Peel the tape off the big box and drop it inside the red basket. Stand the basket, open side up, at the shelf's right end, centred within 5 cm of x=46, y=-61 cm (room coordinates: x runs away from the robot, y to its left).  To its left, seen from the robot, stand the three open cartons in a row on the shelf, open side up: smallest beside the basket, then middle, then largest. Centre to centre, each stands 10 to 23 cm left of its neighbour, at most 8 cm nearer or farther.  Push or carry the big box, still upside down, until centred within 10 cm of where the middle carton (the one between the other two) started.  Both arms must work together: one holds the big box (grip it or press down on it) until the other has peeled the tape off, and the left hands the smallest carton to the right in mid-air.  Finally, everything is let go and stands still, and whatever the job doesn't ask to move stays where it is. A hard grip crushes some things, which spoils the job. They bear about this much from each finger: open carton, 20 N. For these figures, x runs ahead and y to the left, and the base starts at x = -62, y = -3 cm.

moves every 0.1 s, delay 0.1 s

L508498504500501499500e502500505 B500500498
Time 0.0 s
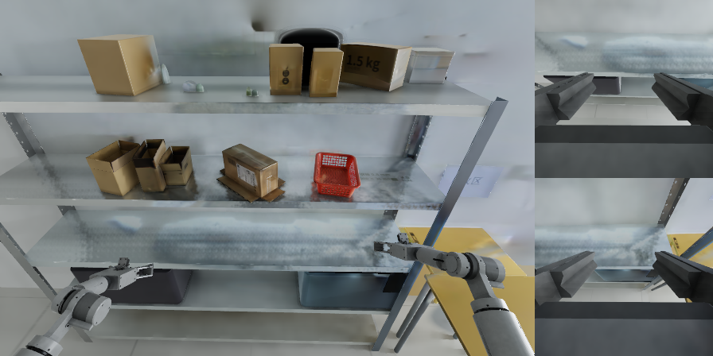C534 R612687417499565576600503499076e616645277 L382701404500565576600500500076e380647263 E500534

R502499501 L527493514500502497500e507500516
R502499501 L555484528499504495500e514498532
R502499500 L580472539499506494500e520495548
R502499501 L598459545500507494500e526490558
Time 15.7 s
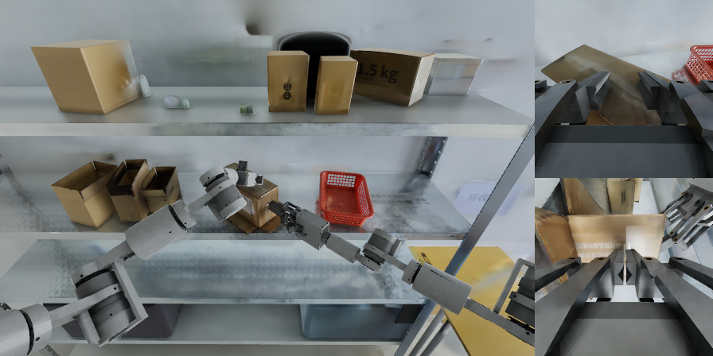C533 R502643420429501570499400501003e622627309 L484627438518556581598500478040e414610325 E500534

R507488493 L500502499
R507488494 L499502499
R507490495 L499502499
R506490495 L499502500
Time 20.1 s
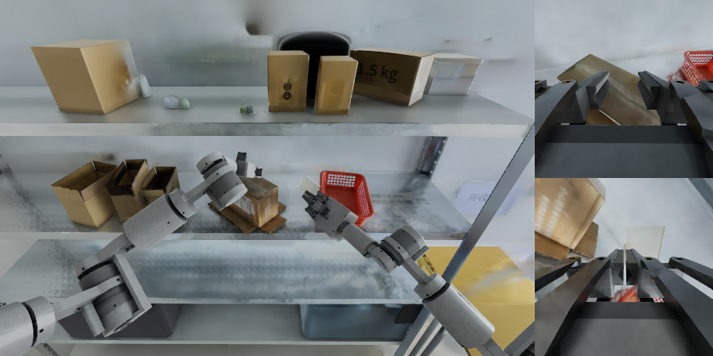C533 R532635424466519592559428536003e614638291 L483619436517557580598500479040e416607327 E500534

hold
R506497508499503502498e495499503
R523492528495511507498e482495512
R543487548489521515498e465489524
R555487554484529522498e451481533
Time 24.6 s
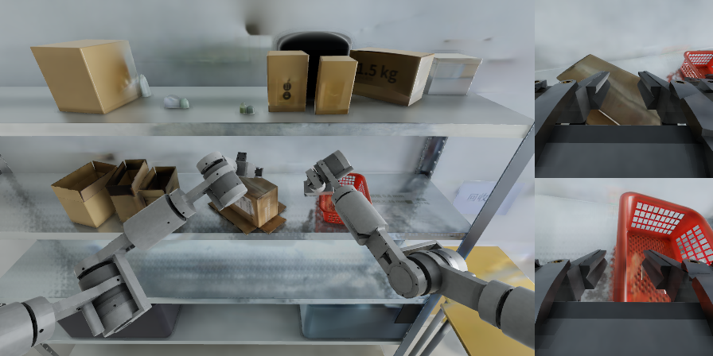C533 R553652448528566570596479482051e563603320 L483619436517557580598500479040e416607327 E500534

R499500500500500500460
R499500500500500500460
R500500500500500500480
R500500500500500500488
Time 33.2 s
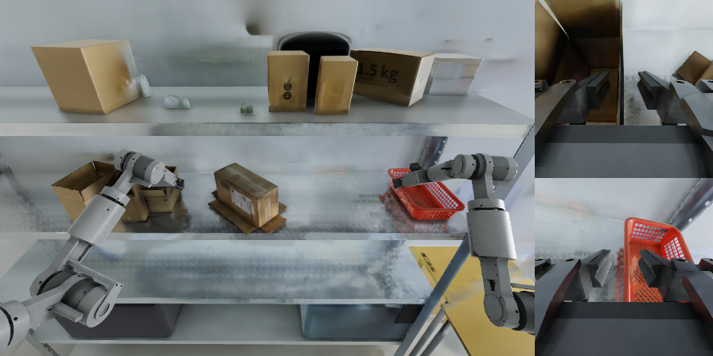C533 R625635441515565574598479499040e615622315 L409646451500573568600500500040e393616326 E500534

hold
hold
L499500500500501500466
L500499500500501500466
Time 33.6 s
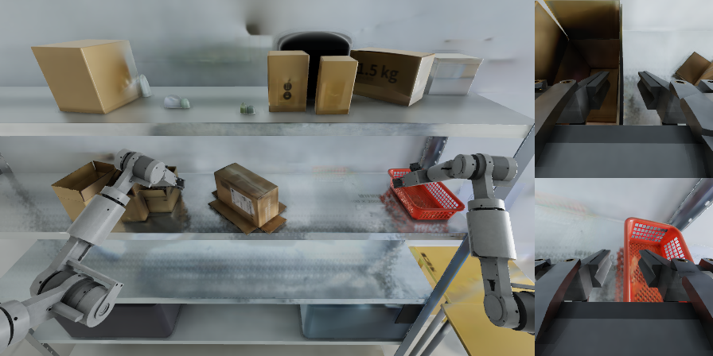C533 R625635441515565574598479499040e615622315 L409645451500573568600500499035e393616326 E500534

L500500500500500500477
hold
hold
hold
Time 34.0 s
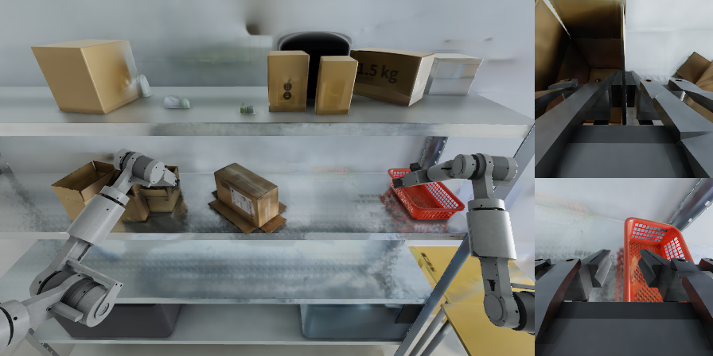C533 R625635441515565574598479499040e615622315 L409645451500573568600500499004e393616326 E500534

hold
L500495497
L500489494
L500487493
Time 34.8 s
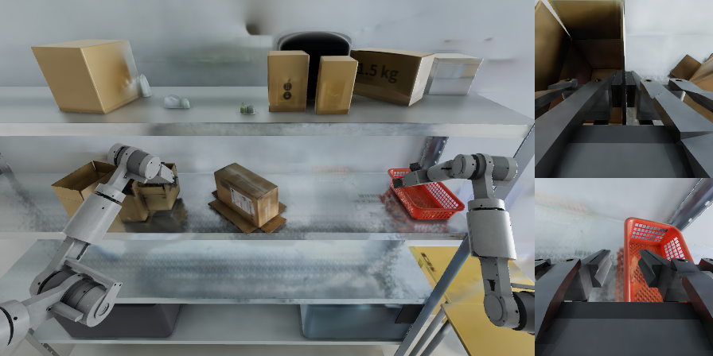C533 R625635441515565574598479499040e615622315 L409640448501573568600500499004e393616326 E500534

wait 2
L508498497500503500500e500500500
L528494486499511501500e499502497
L554490470499522503500e497505494
L576488451500532505500e495509491
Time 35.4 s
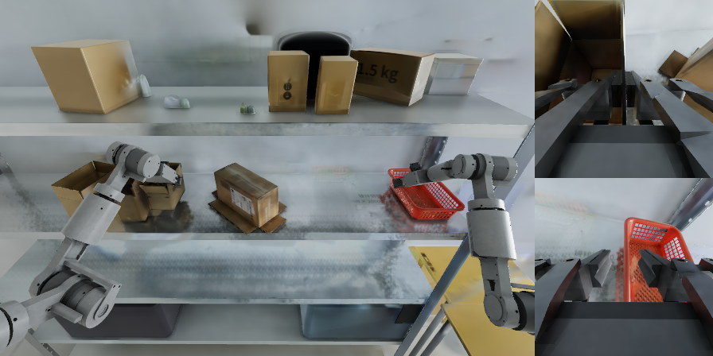C533 R625635441515565574598479499040e615622315 L417637444508573568599501487004e392616325 E500534

L589490431500540506500e495511489
L592493413500545507500e495511488
L583496403501546508500e495510489
L567500403502542508500e496509489
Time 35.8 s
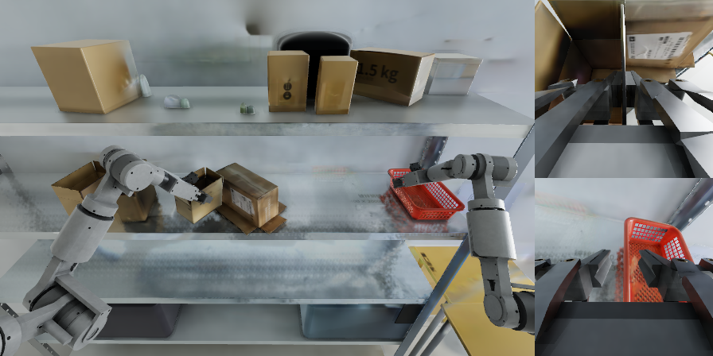C533 R625635441515565574598479499040e615622315 L453633412538575554573511432004e390620321 E500534

L547502417502534506500e496507491
L525502447502521504500e497505494
L508501479501508502500e499502497
L501501496
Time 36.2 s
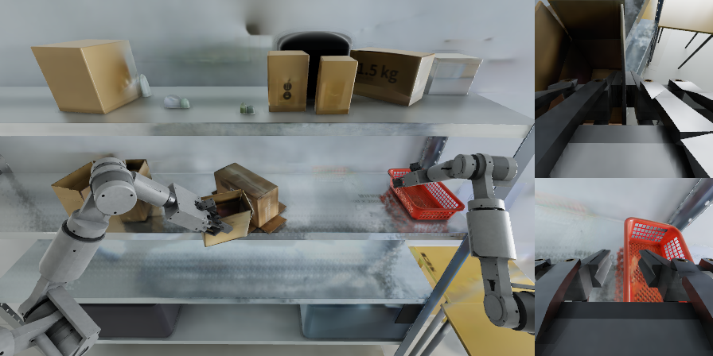C533 R625635441515565574598479499040e615622315 L470633383551577537538518409004e389623318 E500534

hold
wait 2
L534503481501511499500e509500499
L602510431502534496500e527501496
L642514384502549493500e540501493
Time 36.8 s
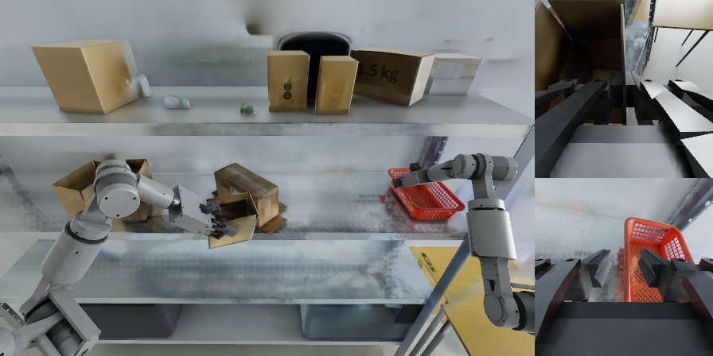C533 R625636441515565574598479499040e615622315 L481635376557576531524520405004e391623318 E500534

L586507422501530495500e526500496
L546502449500517496500e516499497
L524501473500509498500e508499498
L509500489499503499500
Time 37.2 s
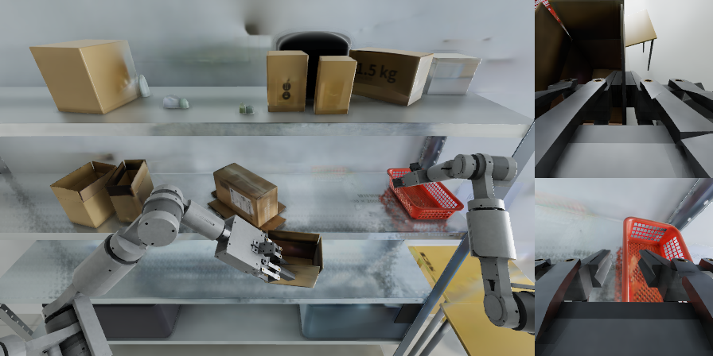C533 R625635441514565574598479499040e615622315 L514638345569572504485521403004e401623316 E500534

hold
hold
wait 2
R496498500500499500500e501499501
R485492501501496501500e502498502
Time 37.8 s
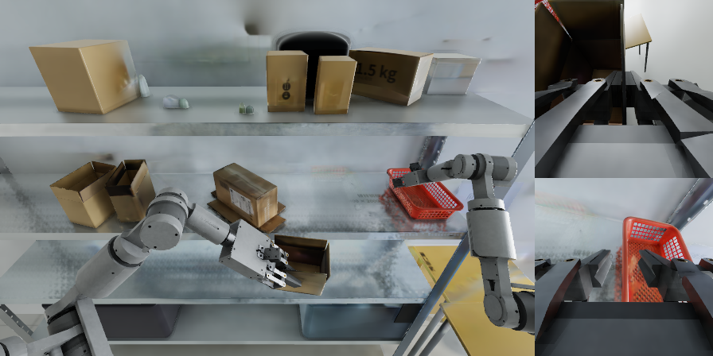C533 R625636441514565574598479499040e615622315 L516638343570572503483520404004e402623315 E500534

R469484500502492503500e504497503
R454475498503488504500e506496504
R440470494503484503500e507495505
R429468487503480503500e508494506
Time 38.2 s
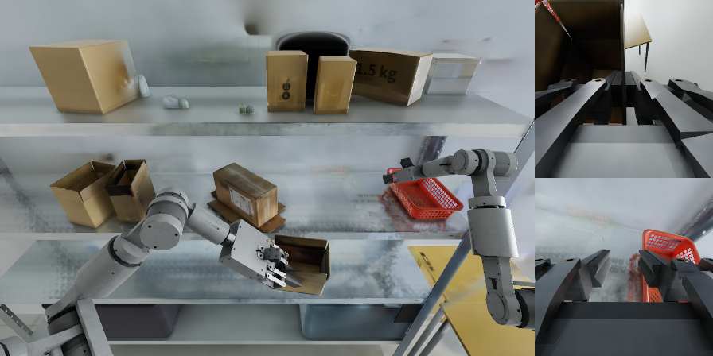C533 R609628441501564577598483512040e616621316 L516638343570572503483520404004e402623315 E500534

R421467478503477503500e509494506
R416469466502474502500e511493506
R414474454501472501500e512492506
R416481442500471499500e512493505
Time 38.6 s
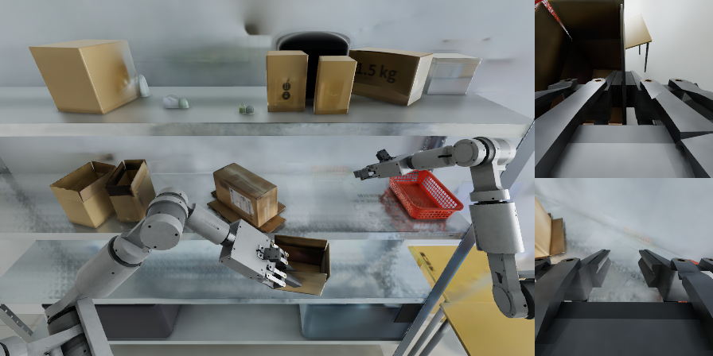C533 R575615429471560574588486545040e620618318 L516638343570572503483520404004e402623315 E500534

R423488431500470497500e512493505
R432495423499469496500e513493504
R444503418497470495500e512492504
R457508418497473494500e511493504
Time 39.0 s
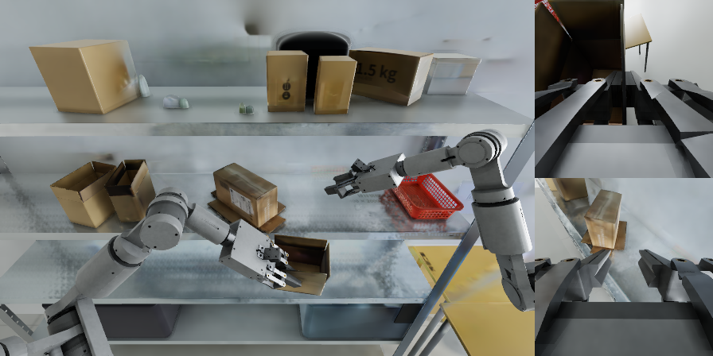C533 R544612400445563554559484579040e625615320 L516638343570572503483520404004e402623315 E500534

R469511422497475494500e511493503
R480513430496478494500e509494503
R489512442497482494500e507495503
R494509457498487496500e505496502
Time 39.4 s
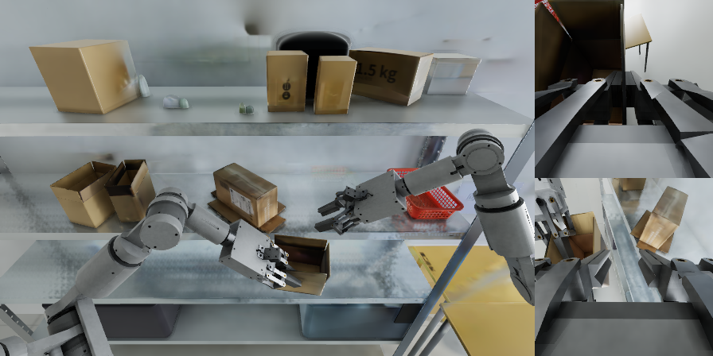C533 R531616369436571530527485595040e629613322 L516638343570572503483520404004e402623315 E500534

R498506475499493498500e504498501
R500502491499497499500e501499501
hold
hold
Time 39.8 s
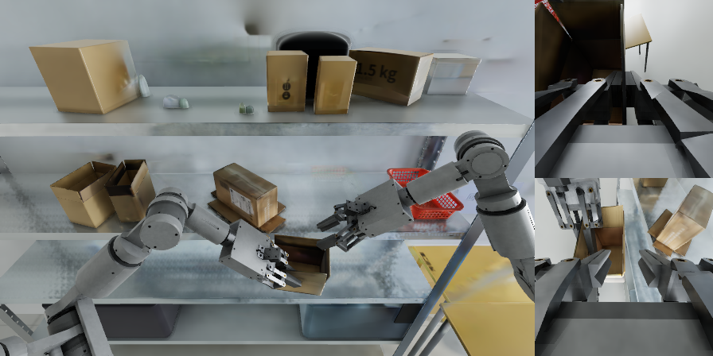C533 R530618360435573522517486597040e631612322 L516638343570572503483520404004e402623315 E500534

hold
hold
R485516505e493509495
R460550513500498501500e480525484
R456560512500497500500e479528480
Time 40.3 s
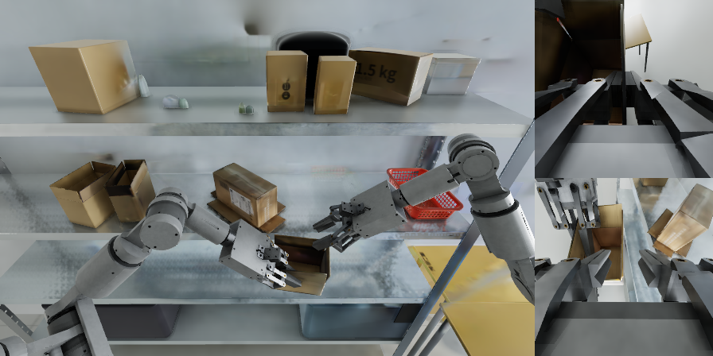C533 R525623362435573522516485598040e629614321 L516638343570572503483520404004e402623315 E500534

R478534503e489515489
R494507500
hold
hold
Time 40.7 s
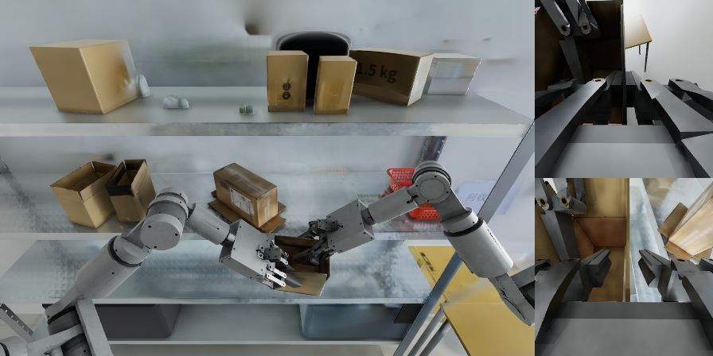C533 R517636363435573520514486598040e624620317 L516639343570572503483520404004e402623315 E500534

hold
R500500500500500500467
R500499500500500500467
R500499500500500500477
hold
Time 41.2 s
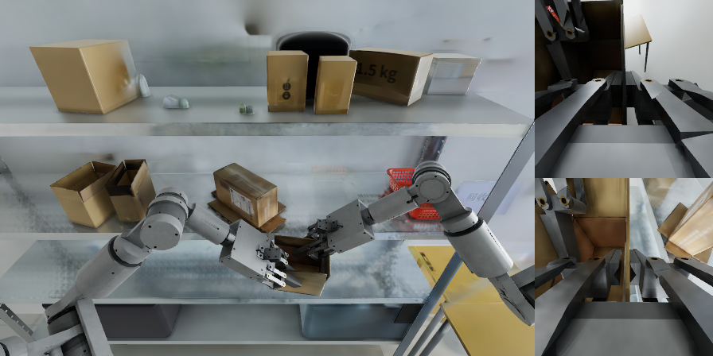C533 R517636363435573520514486598007e624620317 L516638343570571503483520404004e402623315 E500534

hold
hold
L500500500500500500537
L500500500500500500537
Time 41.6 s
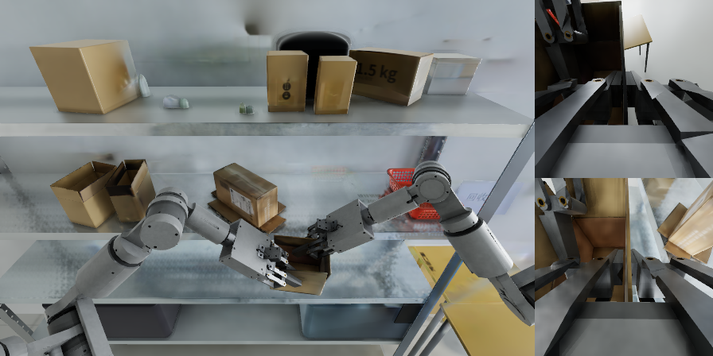C533 R517636364435573520514486598004e624620317 L516638343570571503483521404009e402623316 E500534

L500500500500500500527
L500500500500500500508e497497504
Le497497504
hold
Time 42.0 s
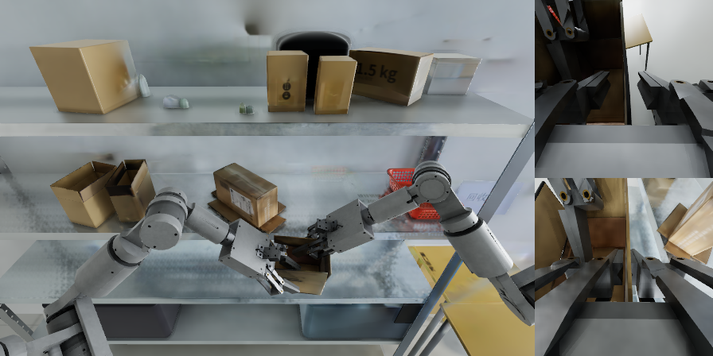C533 R517636364435573520514485598004e624620317 L515638343570571503484521404040e401623316 E500534

hold
L486481499e493493509
L458450496e481483522
L451446496e478481524
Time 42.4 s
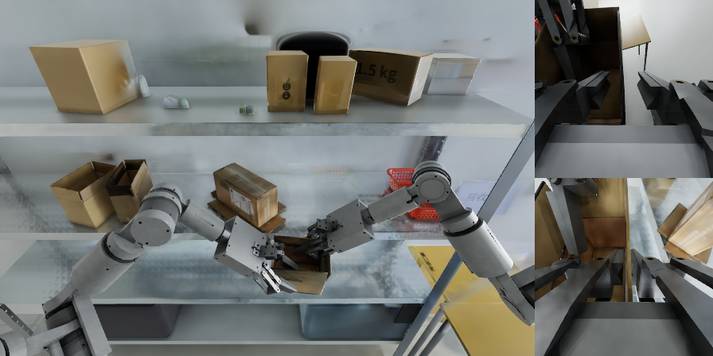C533 R517636364435573520514485598004e624620317 L511633342570572502483520403040e400621318 E500534

L474474499e488489512
L494495500
hold
hold
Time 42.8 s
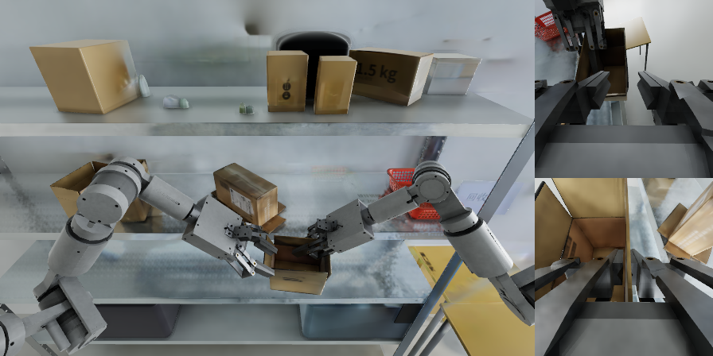C533 R517636364435573520514485598004e624620317 L501622343570571504484521404040e395617324 E500534

hold
R507500514500505501500e503500499
R526501550498518501500e506498500
R554503592496535501500e510494502
R587504619495547502500e514491504
R619505626495554503500e517490503
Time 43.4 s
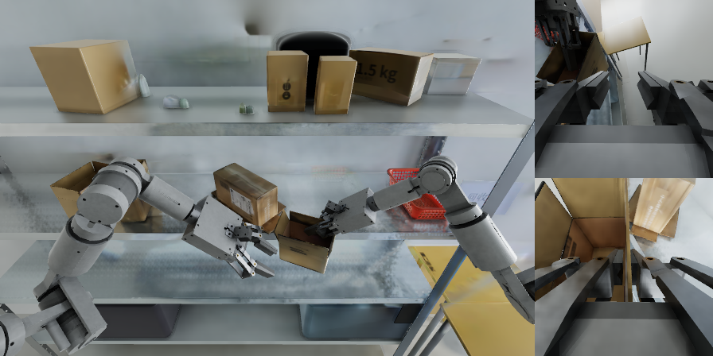C533 R533637390444573539549491587004e627619317 L501622343570572504484521404040e395617324 E500534

R577503572498532502500e510494502
R587504561499531502500e511494501
R628507574498545504500e514491502
R591504547499530501500e510493502
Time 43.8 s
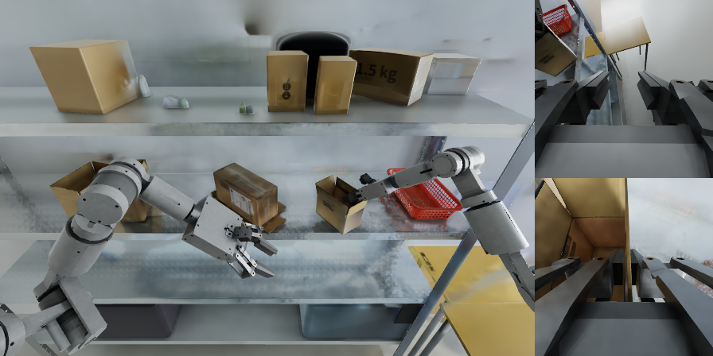C533 R576639427473574562590497543004e632615318 L500622343570572504484521404040e395617324 E500534

R578503529500524501500e509494501
R591505529500528503500e510494501
R573503519500521501500e508495501
R528501506500508500500e503497501
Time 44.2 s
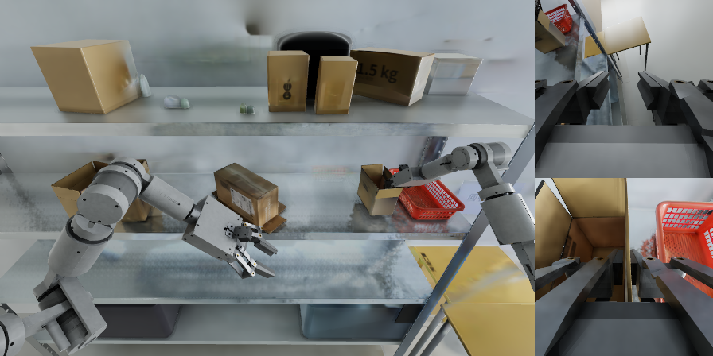C533 R614640441498573568600500503004e636613319 L501622343570572504484521404040e395617324 E500534

R505500501
hold
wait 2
R499505501e499501499
R498513501e498504497
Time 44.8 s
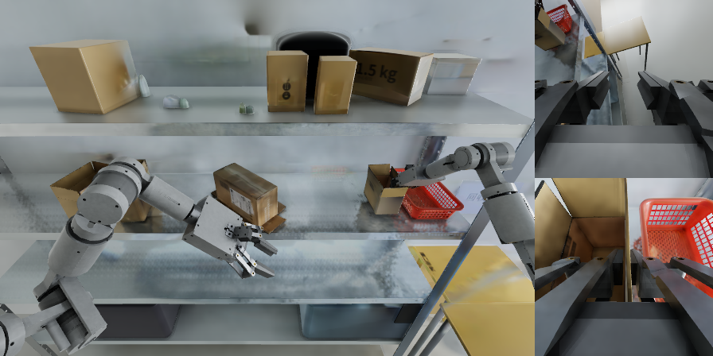C533 R618641441501573568600500499004e637613318 L501622343570572504484521404040e395617324 E500534

R498515501e498505496
R499508500e499503498
hold
hold
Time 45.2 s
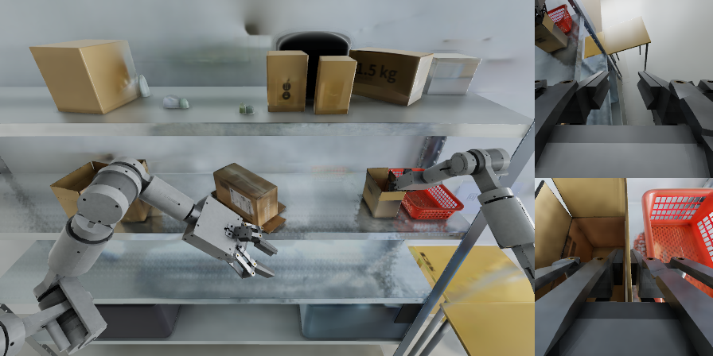C533 R617645442501574568600500499004e636614317 L501622343570572504484521404040e395617324 E500534

hold
hold
R500499500500500500529
R500499500500500500529
R500500500500500500521
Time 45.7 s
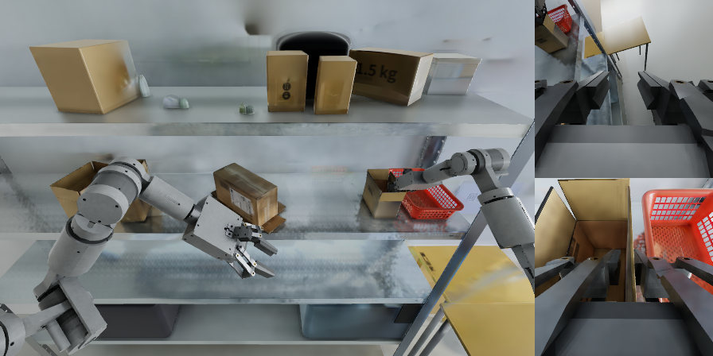C533 R617645442501574568600500499020e636614317 L501622343570572504484521404040e395617324 E500534

hold
hold
hold
R500489494e503498500
R499466477e511495499
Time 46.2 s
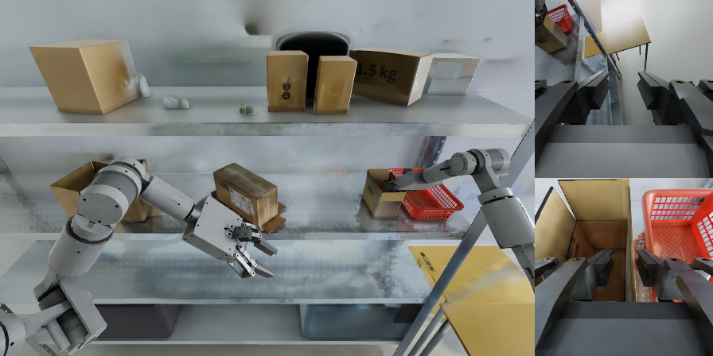C533 R617644441501574568600500499032e637614317 L501622343570572504484521404040e395617324 E500534

R500452462e517494497
R502462467e514495497
R502485485e507498498
R501498497
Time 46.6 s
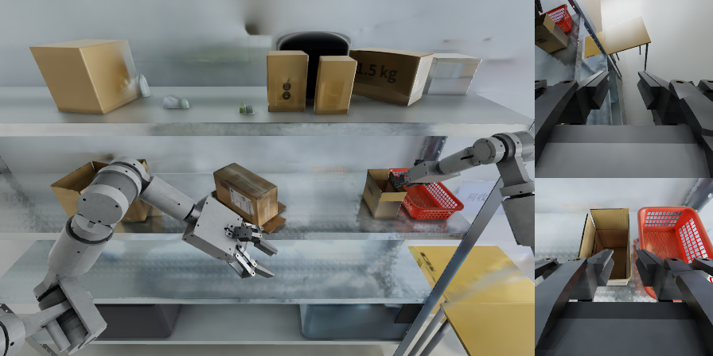C533 R617629430501573568600500499032e641612317 L501622343570572504484521404040e395617324 E500534

hold
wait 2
L497499508500497500500e499500500
L489499528499490500500e497499501
L476499554498480501500e493499502
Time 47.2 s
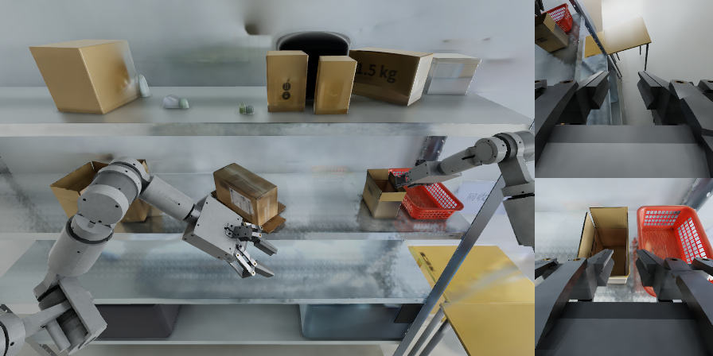C533 R617629429501573568600500499032e641612316 L500622345570571506487520403040e394617324 E500534

L460499578497470501500e491498503
L443498593497463500500e488498503
L424496599497458499500e486497504
L406496599496454499500e485496504
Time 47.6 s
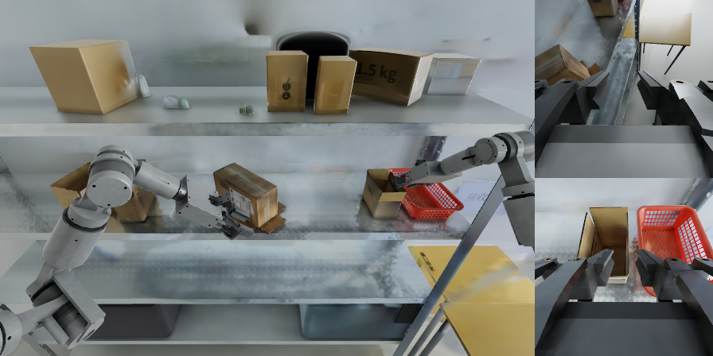C533 R617629429501573568600500499032e641612316 L481622379560573533533515407040e390617324 E500534

L391495591496452498500e485495505
L381494578497451496500e484496503
L377495562498453495500e484497502
L381495544499456496500e486497502
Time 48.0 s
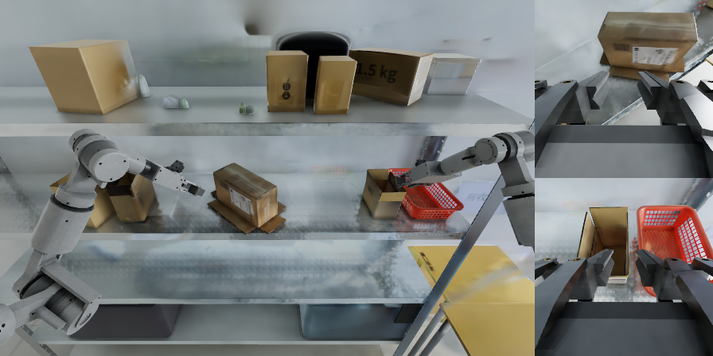C533 R617629429501573568600500499032e641612316 L436620416529573561587507451040e384615326 E500534

L392496528499461496500e488497502
L409496516500468496500e490497502
L432497508501476497500e492498501
L461499503500486499500e495499500
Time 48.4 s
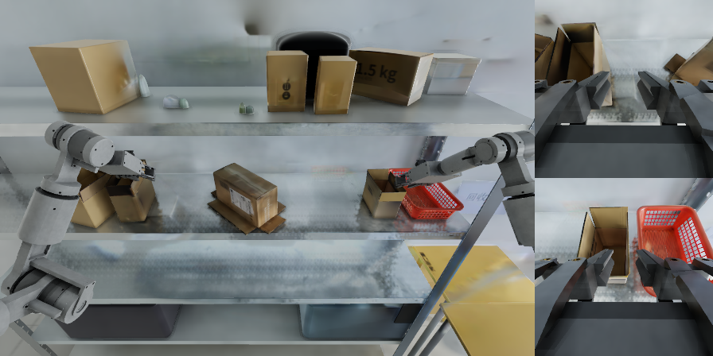C533 R617629429501573568600500499032e641612316 L394618428498573568600501502040e380614327 E500534

L485500500500495500500e498499501
L497499500
hold
hold
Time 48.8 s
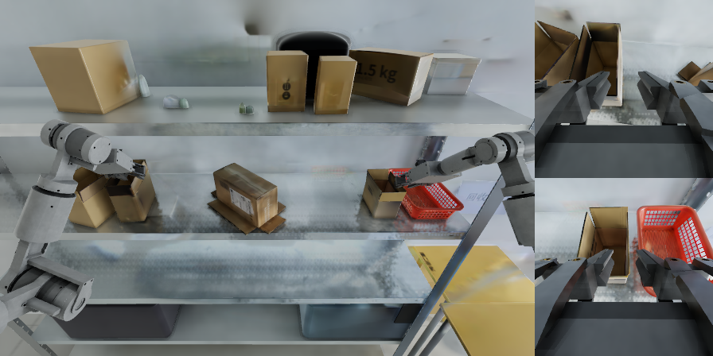C533 R617629429501573568600500499032e641612317 L387618428493573568599500511040e378614327 E500534

hold
L499509510e499501499
L497531529e498504496
L494549540500501500500e497507493
L494543531e497505494
L497520513e498502498
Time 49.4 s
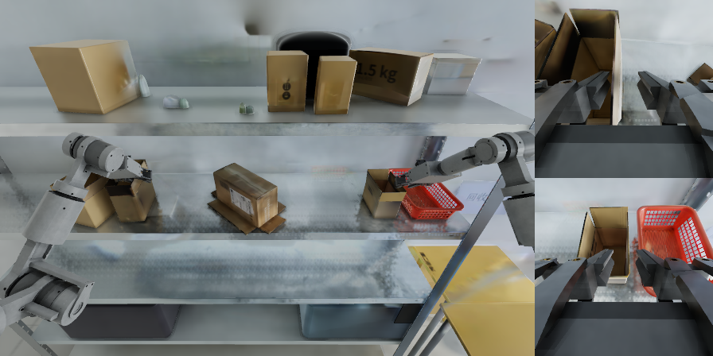C533 R617629429501573568600500499032e641612316 L386631440493573568599500510040e378615325 E500534

L499504502
hold
hold
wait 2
L500500500500500500466
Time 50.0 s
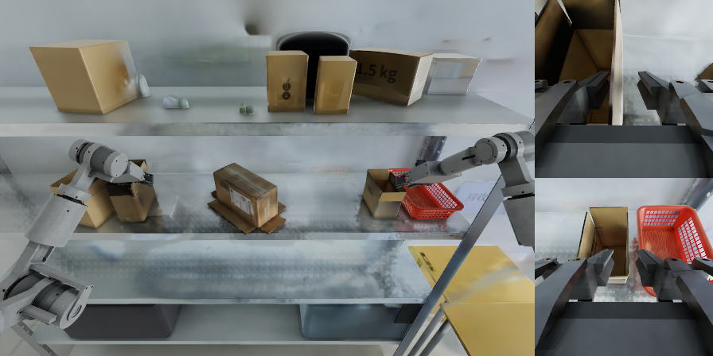C533 R617629429501573568600500499032e641612316 L385635442493573568599500510040e377616325 E500534

L500500500500500500466
L500500500500500500477
hold
hold
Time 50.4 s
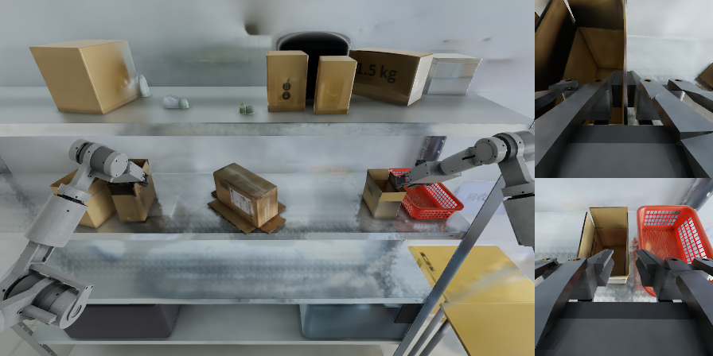C533 R617629429501573568600500499032e641612316 L385635442493573568599500510003e377616325 E500534

hold
hold
L500495497
L500489494
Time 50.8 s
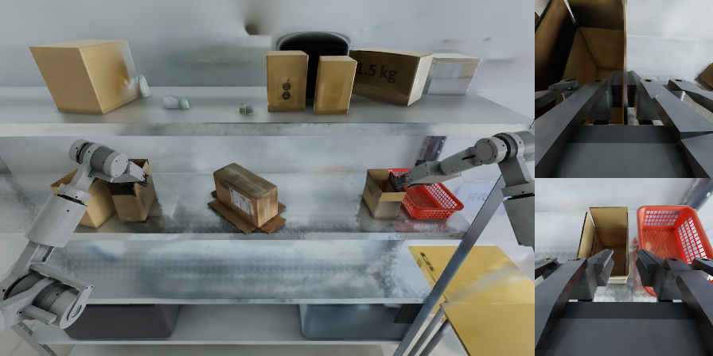C533 R617629429501573568600500499032e641612316 L385634442493573568599500510004e377616325 E500534

L500487494
L500487494
L500492496
L500497499
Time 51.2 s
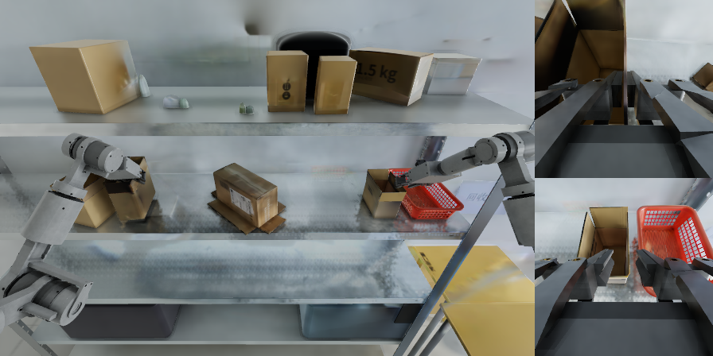C533 R617629429501573568600500499032e641612316 L385630439493573568599500511004e377615325 E500534

hold
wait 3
L514498497500505501500e501500500
L551495487500517502500e504503498
L596492470500532504500e508506495
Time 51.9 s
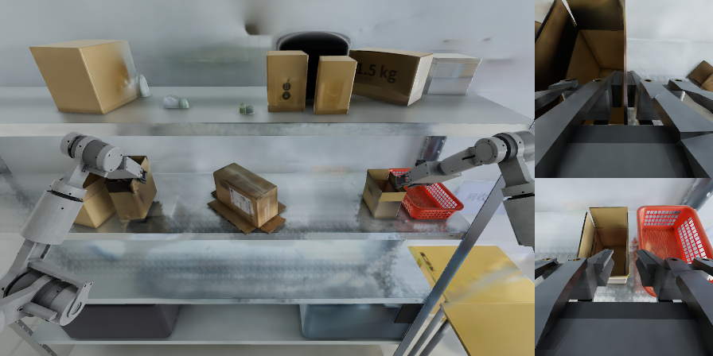C533 R617629429501573568600500499032e641612316 L389628438496573568600501504004e377616325 E500534

L629492445501545506500e512508493
L642495418502553507500e513511490
L636499396503555508500e514510490
L614501388504552508500e513509491
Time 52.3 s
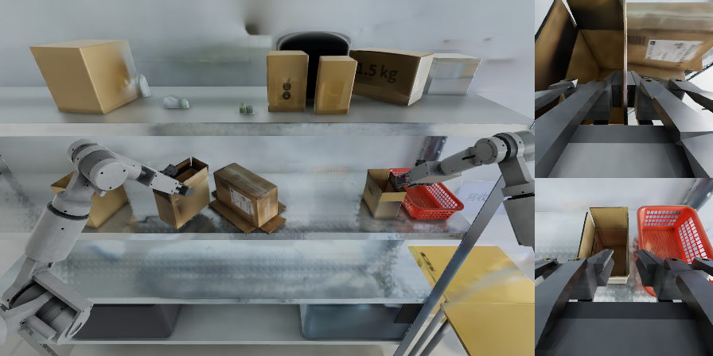C533 R617629429501573568600500499032e641612316 L442624411534572560579512440004e381619322 E500534

L581503399504543506500e511507492
L545502434502526504500e507505495
L516501474500510501500e503501499
L503500495
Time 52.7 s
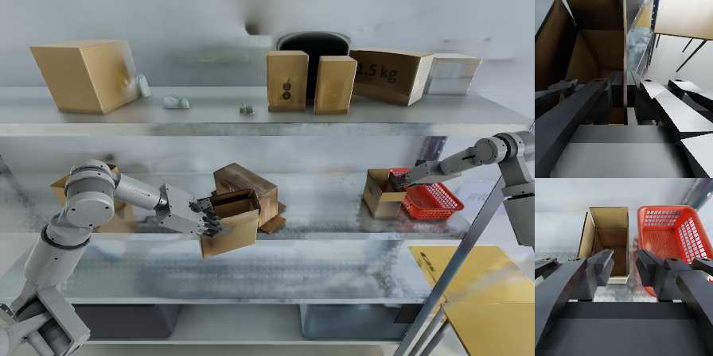C533 R617629429501573568600500499032e641612316 L471626375555574538537520409004e385621319 E500534

hold
hold
hold
L514503493501505501500e503499500
L548513474501518501500e510498501
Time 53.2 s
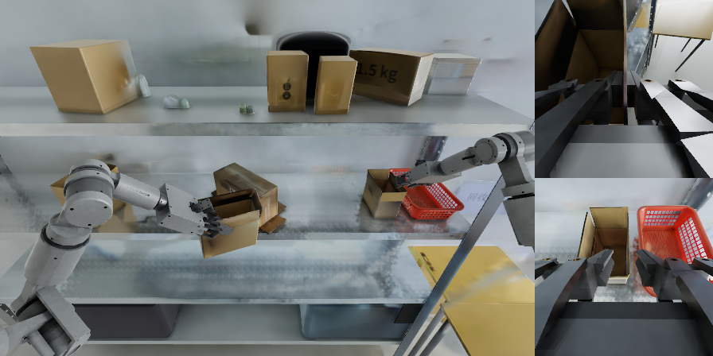C533 R617629429501573568600500499032e641612316 L472626375555574538535520409004e386621320 E500534

L581523450501531500500e516498502
L591526435500535498500e520497502
L578524435499530496500e519497501
L549516455499519497500e512498500
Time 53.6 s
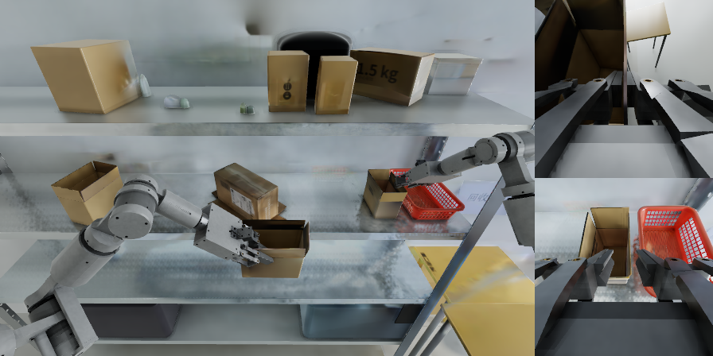C533 R617629429501573568600500499032e641612316 L503635353567573513495521402004e392620320 E500534

L519507481499508499500e506499500
L504501496
hold
hold
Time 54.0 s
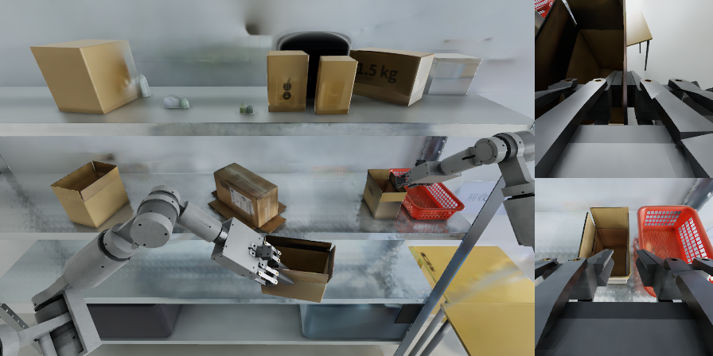C533 R617629429501573568600500499032e641612317 L511639345569572503483520404004e394620320 E500534

hold
R494497499500498500500e500499501
R477490497502492500500e500497502
R455483494503485499500e501496503
R434477487504479498500e501493507
R420474477506473497500e502491507
